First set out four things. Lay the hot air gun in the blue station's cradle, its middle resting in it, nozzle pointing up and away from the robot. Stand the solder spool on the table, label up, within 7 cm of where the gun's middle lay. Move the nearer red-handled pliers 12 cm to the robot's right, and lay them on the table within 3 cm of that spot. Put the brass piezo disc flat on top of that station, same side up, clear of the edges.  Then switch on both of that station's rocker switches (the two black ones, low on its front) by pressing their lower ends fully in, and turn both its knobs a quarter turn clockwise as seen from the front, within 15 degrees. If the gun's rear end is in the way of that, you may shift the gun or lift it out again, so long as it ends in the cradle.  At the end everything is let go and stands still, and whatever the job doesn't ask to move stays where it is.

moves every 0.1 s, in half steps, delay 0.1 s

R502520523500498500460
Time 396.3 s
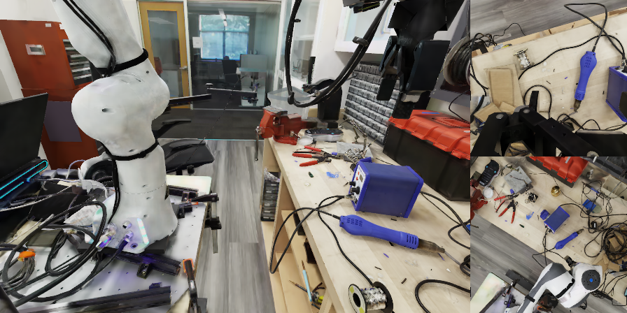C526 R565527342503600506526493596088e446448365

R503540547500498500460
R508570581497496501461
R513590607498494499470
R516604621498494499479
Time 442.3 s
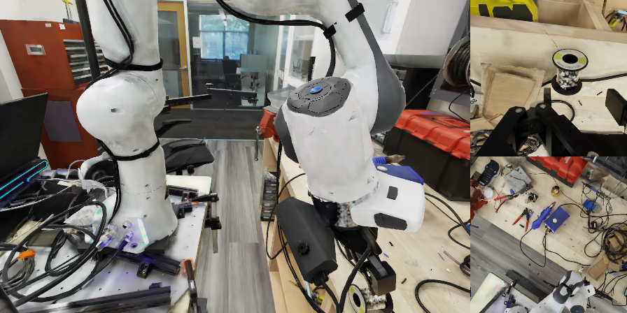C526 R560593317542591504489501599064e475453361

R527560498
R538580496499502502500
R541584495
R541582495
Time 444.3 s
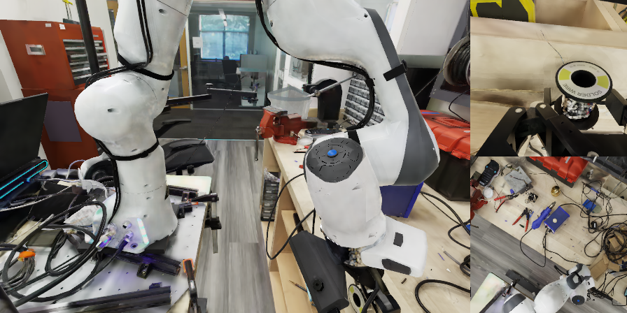C526 R569613317542591504490500600064e496465361

R498500499500500500460
R498500499500500500460
R500500500500500500460
R499500502500500500460
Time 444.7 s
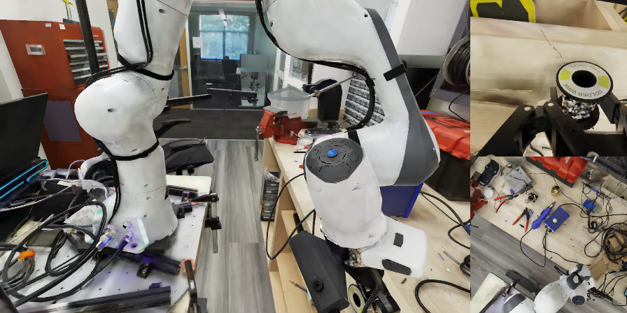C526 R569613317542591504490500600047e496465361

R499500502500500500460
R499500502500500500463
R499500502500500500463
R499500502500500500463
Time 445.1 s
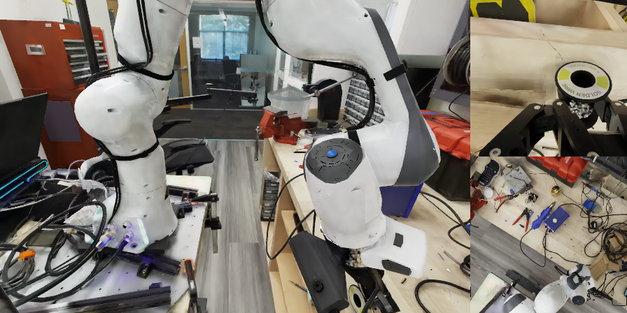C526 R569613317542591504490500600037e495465361

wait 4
R499476502
R499454502
R504436509503504507490
R509420520509512513490
R513418532514518518490
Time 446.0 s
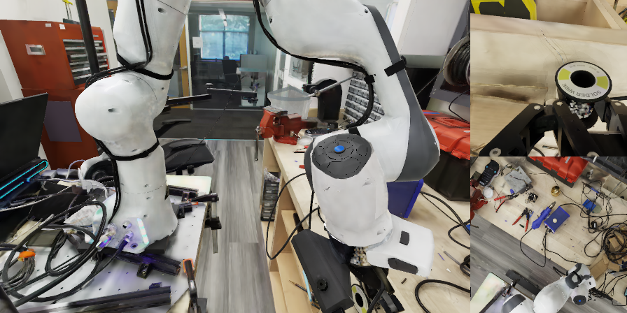C526 R570610317540592505490500599037e494463361

R513422539518524521490
R512434545523530527490
R510446544526534530490
R519450549532540539490
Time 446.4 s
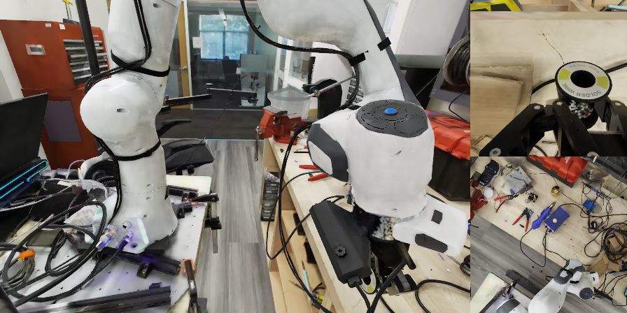C526 R573602322529595510500490599036e489460364

R531448552535546546490
R542450553536550551490
R547454549536550556490
R549470545534550559490
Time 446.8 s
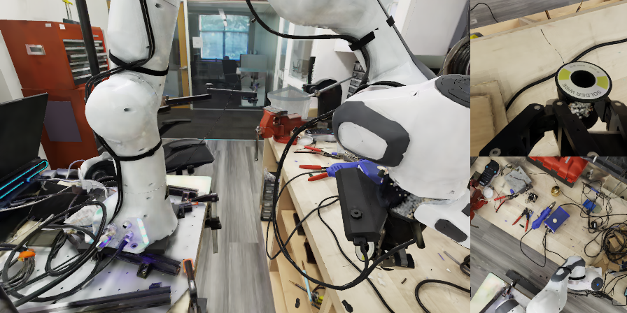C526 R575595332511596526525472593036e489460365

R550484541532550562490
R549498538532548565490
R552508537533550563490
R557516541536550563490
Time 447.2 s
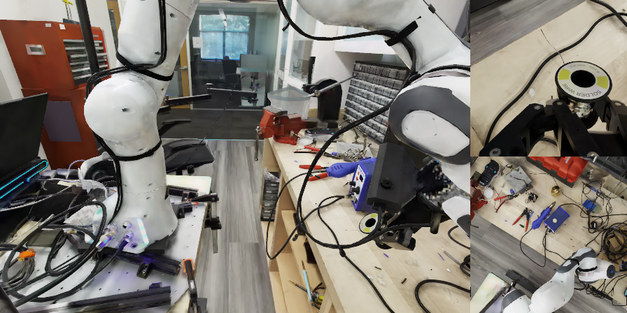C526 R580591342492589545554466577036e499467364

R558522543536550563490
R558528546538550564490
R557530548539550565490
R556530550539550565490
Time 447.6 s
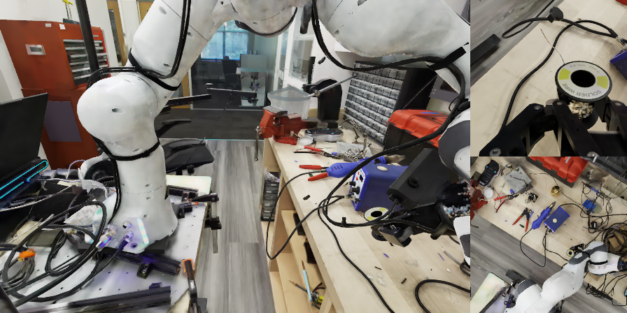C526 R586594350481573566579472554036e511481360

R556530550541548563490
R551532544538544559490
R546534536535542557490
R534538521526528542490
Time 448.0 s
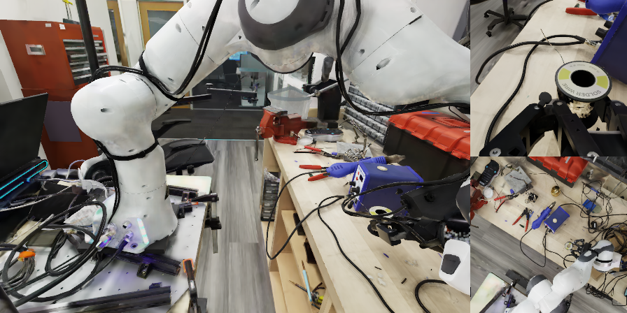C526 R593600359482552583595488529036e519497352

R524538510515516528490
R517536503507508519490
R513530501503504514490
R512522500503504511490
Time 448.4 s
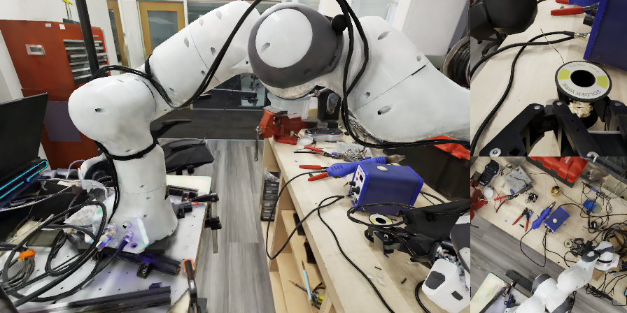C526 R595608361483544588598496521036e522508348

R511516497504504509490
R509510496504504509490
R510506495502506508490
R509504494502506508490
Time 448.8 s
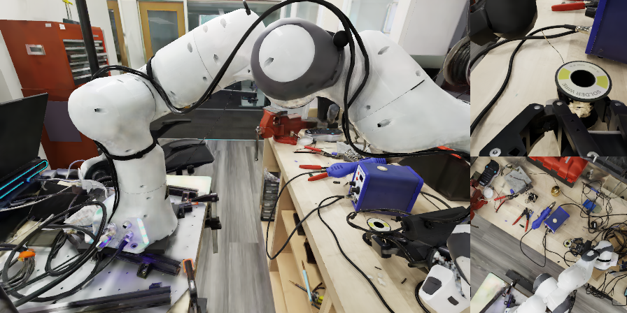C526 R596612362482543588598497521036e523511348

R509504494500506507490
R509504494500506507490
R508502495499506509490
R508502495499504509490
R508502495499504509490
R506502494500504507490
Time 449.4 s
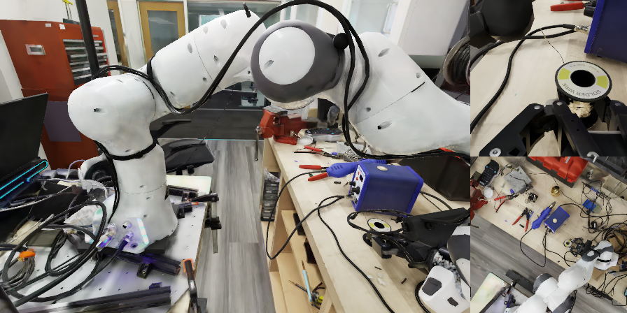C526 R596612362482543589598498520036e523512347

R503502495
R500502496
R498502496
R496502500
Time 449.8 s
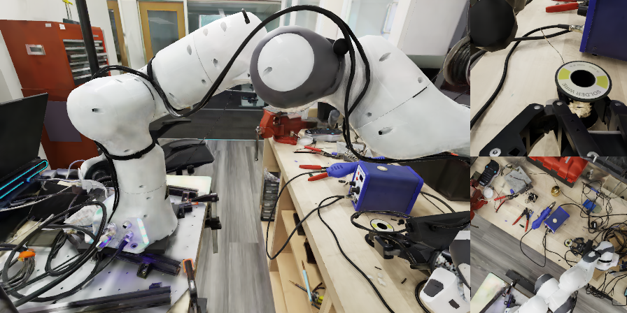C526 R597612361484542589598500518036e523513346

R496502500
R496502500
R496502500
R496502500
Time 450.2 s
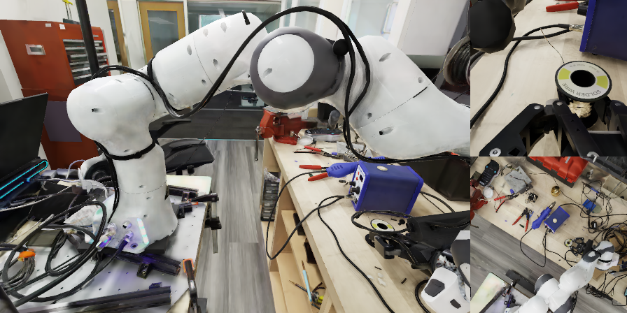C526 R597612361483542589598500519036e523513346

R496502500
R496502500
R496502500
R496502500
R496502500
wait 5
R497500501500500500533
R497500501500500500533
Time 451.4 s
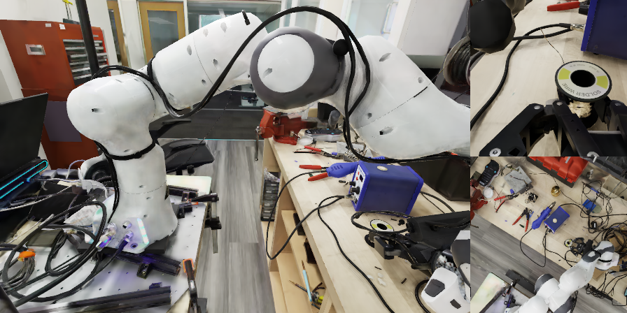C526 R597612361483542589598501519036e523513346

R497500501500500500533
R501498503501500498526
R503494502501500498517
R503494502501500498509
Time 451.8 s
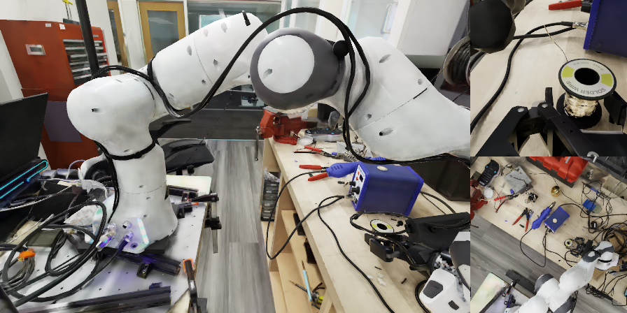C526 R596613361482542589598501519065e523513346

R503494502
R503494502
R503494502
R503494502
R504494500
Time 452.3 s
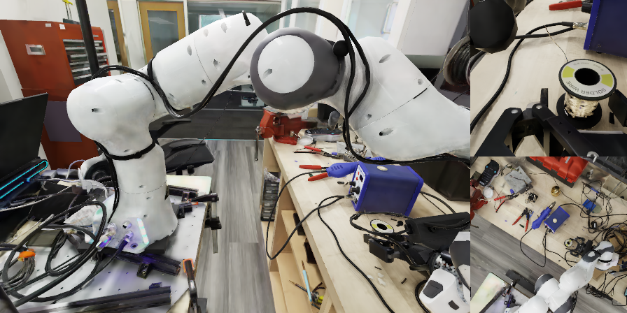C526 R596613361482542589598501519070e523513346

R504494500
R504496500
R505482489
R508468476
R511444457
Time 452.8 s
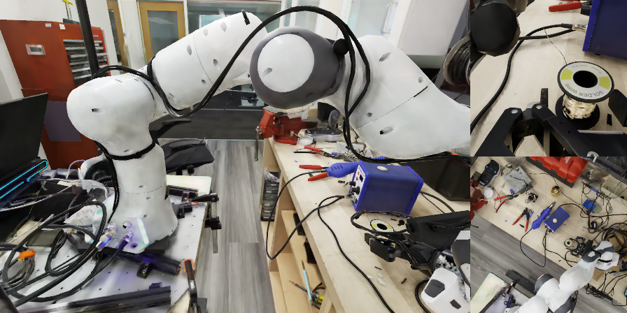C526 R596612360482542589598500520070e523513345

R513426442
R505426454493498489480
R497434475484494476480
R483456513475488461484
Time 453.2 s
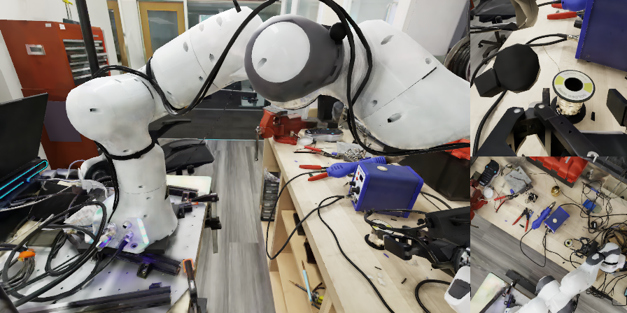C526 R599602354484543589598496520062e521509344

R472476544466484448493
R462492568462482441500
R450496580458480438500
R440494580459480437500
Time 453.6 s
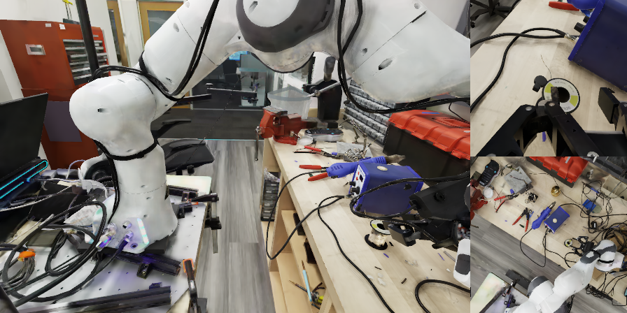C526 R600597358491558581592474529050e517493353

R434492574459480437500
R433490569461480435500
R435488566462482433500
R440486566463482432500
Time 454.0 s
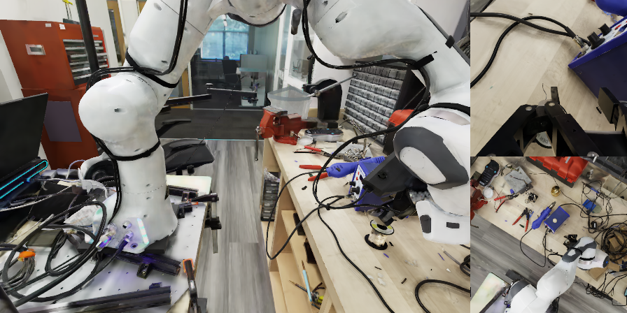C526 R596596370504574567575453546050e506475365

R441486567462482433500
R442484565462480433500
R446484563461480435500
R450484554461482438500
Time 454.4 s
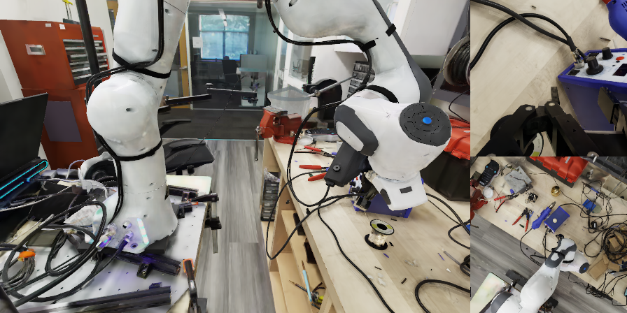C526 R592594382526579556551440561050e493463372

R454484547462482443500
R460486534466484453500
R468488525469486459500
R474490515474490470500
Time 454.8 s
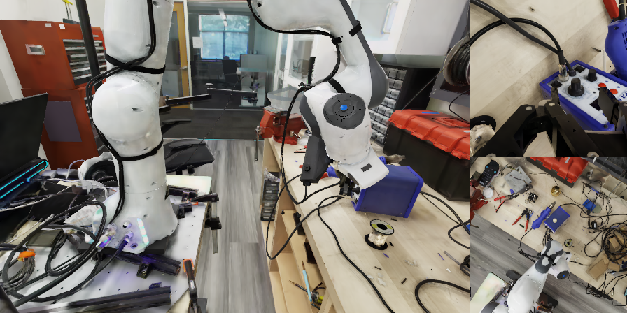C526 R587592391544576548528438573050e485458375

R480494509479492477500
R486496500484496488500
R489498495487498494500
R491498492489498498500
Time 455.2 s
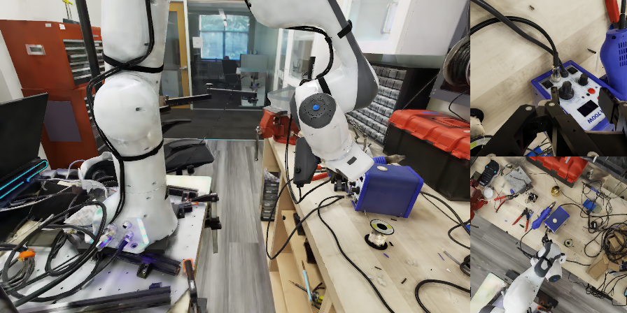C526 R585592394552573544518440578050e482456375

R491498492491500499500
R490500494491500499500
R490500494491500499500
R492500495493500500500
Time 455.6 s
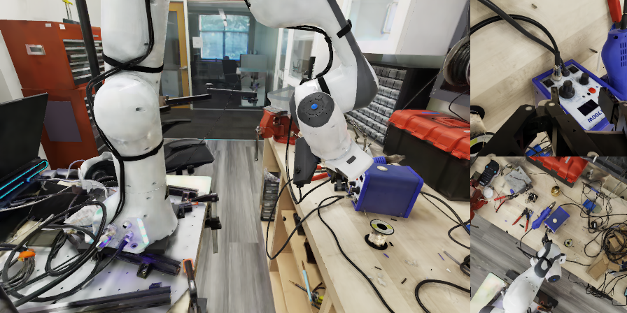C526 R585592393552574543517441579050e482456375

R495498497
hold
hold
hold
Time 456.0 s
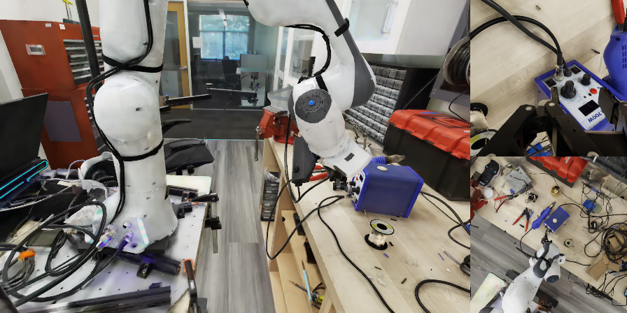C526 R584591393552575541517444581050e481456376

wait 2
Re500502519
Re496504540
R500502504e492506561
R501504510e490512579
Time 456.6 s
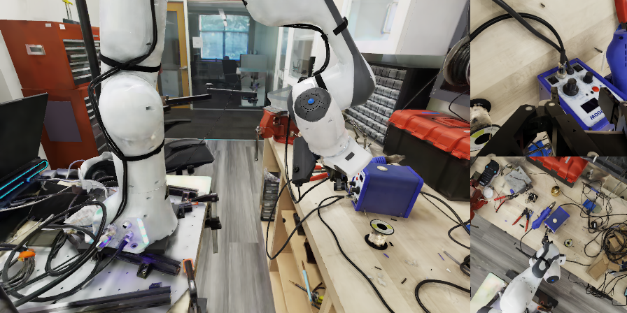C526 R584591392552575540517445582050e480456378

R502506508e491518593
R506508502e491526605
R510504495e490532610
R511500493e486536612
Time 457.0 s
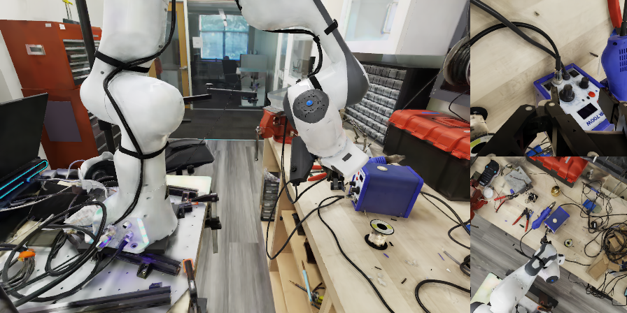C526 R583592394551575542517443580050e478457389

R510496495e483540610
R507496497e481544606
R501496498e479548600
Re478552595
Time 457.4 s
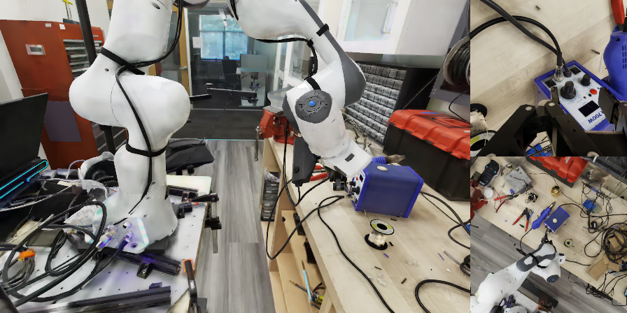C526 R584591393552575541517443581050e476463404

R497500498e480554592
R497500498e483552579
hold
hold
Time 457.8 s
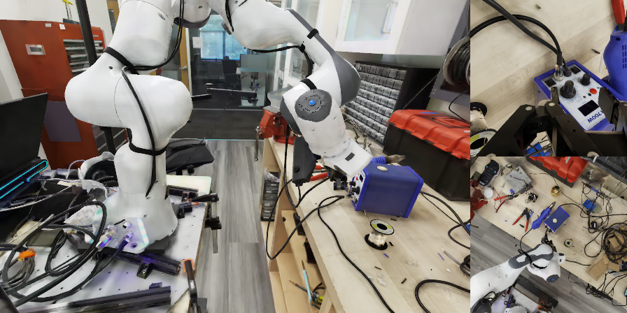C526 R584591393552575541517444581050e473470416

hold
R498496503
R498494503
R498496503
